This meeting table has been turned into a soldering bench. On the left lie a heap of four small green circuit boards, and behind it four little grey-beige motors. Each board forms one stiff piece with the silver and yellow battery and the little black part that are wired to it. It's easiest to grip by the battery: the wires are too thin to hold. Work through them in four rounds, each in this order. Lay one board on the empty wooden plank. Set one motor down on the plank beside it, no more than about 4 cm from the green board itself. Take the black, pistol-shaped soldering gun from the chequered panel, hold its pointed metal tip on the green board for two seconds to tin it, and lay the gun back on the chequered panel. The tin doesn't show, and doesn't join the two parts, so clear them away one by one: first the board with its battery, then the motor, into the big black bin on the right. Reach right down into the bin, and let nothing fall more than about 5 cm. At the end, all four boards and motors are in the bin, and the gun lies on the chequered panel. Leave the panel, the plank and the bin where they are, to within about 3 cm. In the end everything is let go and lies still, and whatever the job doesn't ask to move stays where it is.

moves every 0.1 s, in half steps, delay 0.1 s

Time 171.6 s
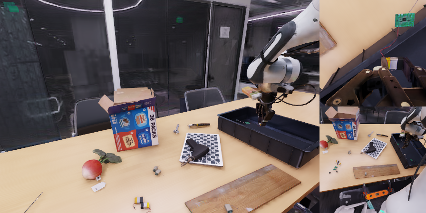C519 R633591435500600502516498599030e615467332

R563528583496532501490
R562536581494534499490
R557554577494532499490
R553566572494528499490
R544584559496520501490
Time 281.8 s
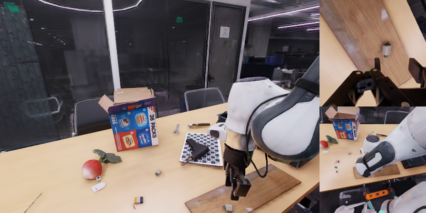C519 R557607346500600500491500400050e614455295

hold
hold
hold
hold
hold
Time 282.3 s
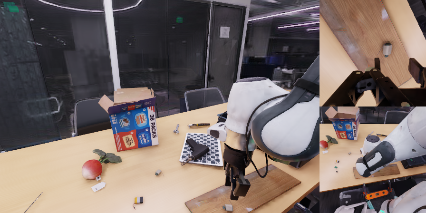C519 R557607346500600500490500401050e613455296

hold
R503526500500494500495
R504550502500490500495
R506554501499490498500
R508562501499492498500
R507558503499494498500
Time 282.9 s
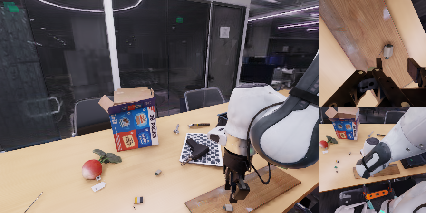C519 R557611346499600501492501400045e610456299

R502552503
R501546504
R498538504
R496528505
R493524505
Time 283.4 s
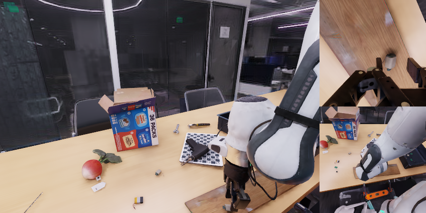C519 R559620346500600501492500400045e601458305

R492522503
R491522501
R491524501
R492522503
R493516505
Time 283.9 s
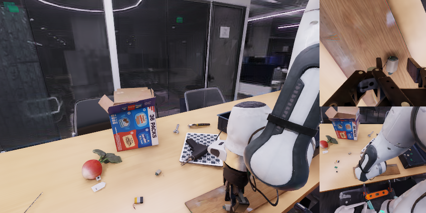C519 R558623346500600501492501400045e597460307

R495510503
R496506505
R496504505
R496504505
R498504504
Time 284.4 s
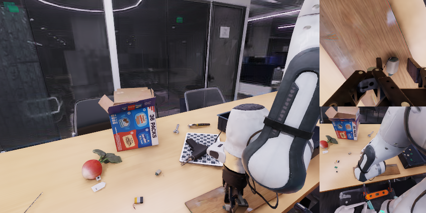C519 R558624346500600501493501400045e596461308

R500502503
hold
hold
hold
hold
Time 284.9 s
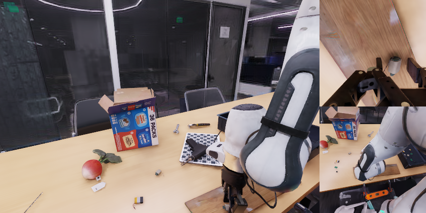C519 R558624347500600500494500400045e595461309

R499500498500500500460
R500500500500500500460
R500500500500500500460
R500500500500500500467
R500500500500500500477
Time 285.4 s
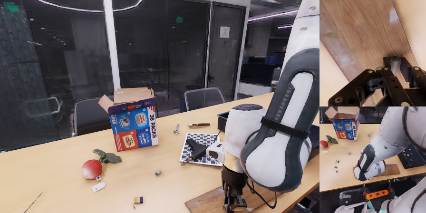C519 R557625346500600500494500400021e596461309

R500500500500500500481
R500500500500500500481
R500500500500500500481
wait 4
R500472500
R501444502
R523416523499506498490
R547392543499512498490
R564398556500516500490
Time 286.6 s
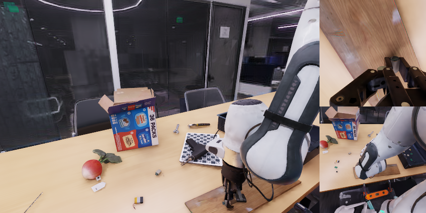C519 R558620349500600500494500400019e600459307

R573412559500518500490
R578432555500516500490
R578452552499514498490
R578462552499510498490
R576468556499508498490
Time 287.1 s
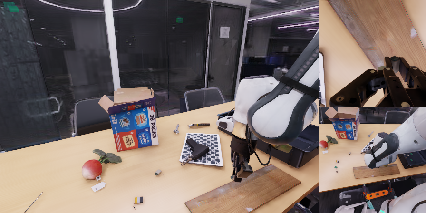C519 R570607362499600501484501401019e614455300

R575468562498508497490
R575470565498510497490
R575470565498510497490
R575472565498512497490
R575474565498510497490
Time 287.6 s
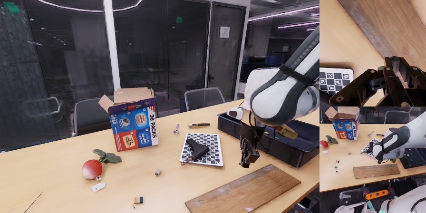C519 R582603374499600501476501403019e618455300

R575476565498510497490
R576478566498510497490
R576482566498512497490
R576486569495512496490
R573488569495512496490
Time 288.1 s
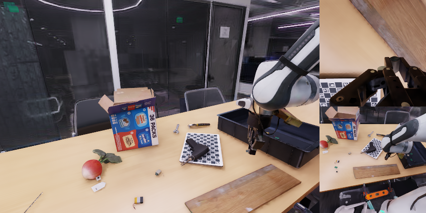C519 R595599387499600502468501405019e620455302

R571488570495512496490
R572490571495512496490
R572490571495514496490
R574490570496514498490
R572492571494514499490
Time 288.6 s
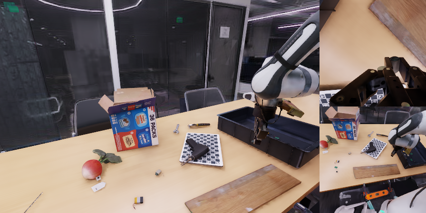C519 R609596401499600502460502409019e619457308

R574492570494512499490
R572494571493512497490
R573494573495512496490
R572494574495512496490
R572496574495514496490
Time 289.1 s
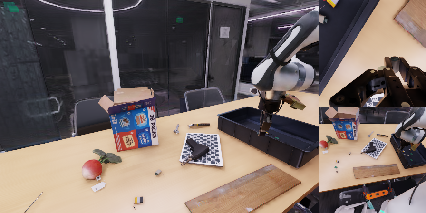C519 R621594413499600502453501412019e617459316

R573496573493514497490
R573496573493514497490
R575498575494512499490
R573498576496512498490
R573498576496512498490
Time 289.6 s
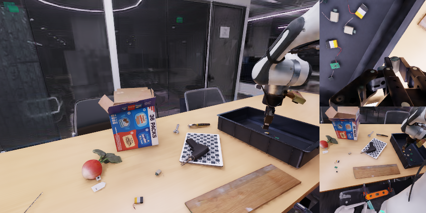C519 R633592426499600502445501416019e615464326

R573502576495512496490
R571504577493512497490
R570512578493514497490
R570518578494514499490
R566532576494516499490
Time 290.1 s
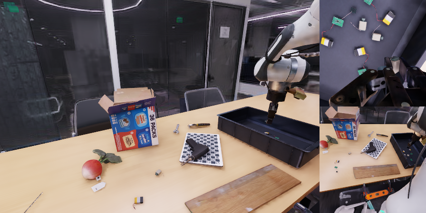C519 R647592439499600502438501421019e615471337

R563542573494516499490
R554560567494512499490
R548574561494508499490
R535588549494504499490
R525594539
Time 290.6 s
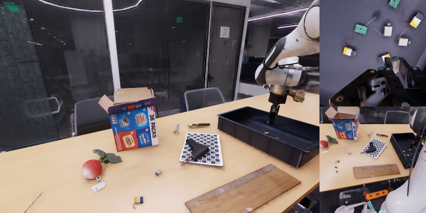C519 R659602451499600501432501427019e618483349

R514570527
R508564521
R504554519
R502552516
R505542514
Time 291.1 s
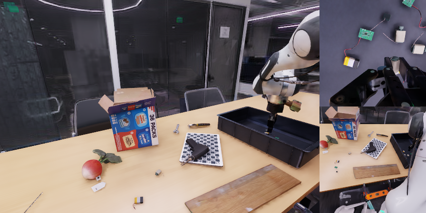C519 R660614452499600499432498427019e619491356

R504538512
R505532511
R504528512
R502526510
R502526510
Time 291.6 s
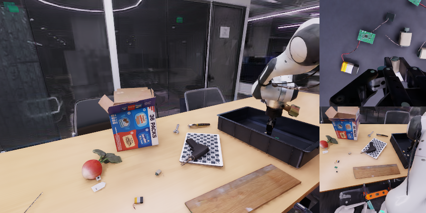C519 R660620453499600499432498427019e620495358

R502524510
R504524509
R504520509
R504516509
R501510509
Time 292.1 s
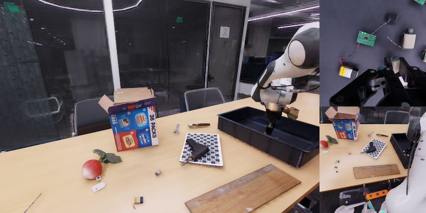C519 R660623453499600499432498427019e620497359

R501506509
R501504509
R501504509
R503504508
R502504506
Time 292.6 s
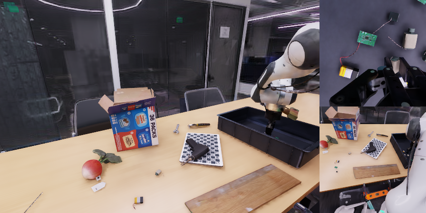C519 R660624453499600499432499427019e620497360

R502504503
hold
hold
hold
hold
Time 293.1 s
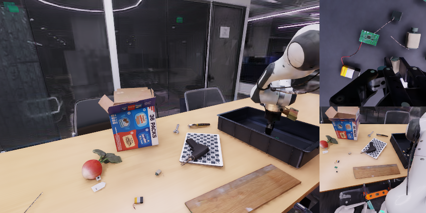C519 R660624454500600500432499427019e620498360

hold
R500498500500502500519
R500498500500502500519
R500498500500502500519
R499498498500502500513
R499470498
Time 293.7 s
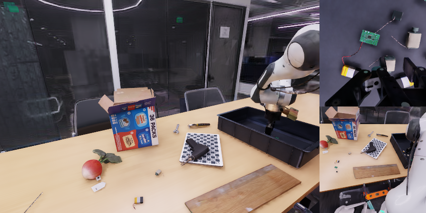C519 R660624454500600500432500427038e621497360

R499444498
R493402493
R486368483
R460354460
R435356438496506501500
